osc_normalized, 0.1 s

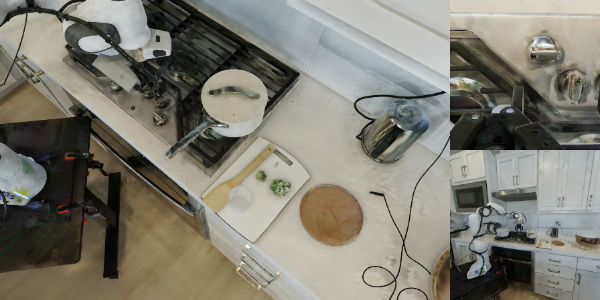R 527 96 168, 0 0 -100, -68 74 0, 61. Camera 664 -519 955, 6 44 -90, 99 -13 0

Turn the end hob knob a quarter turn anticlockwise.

done
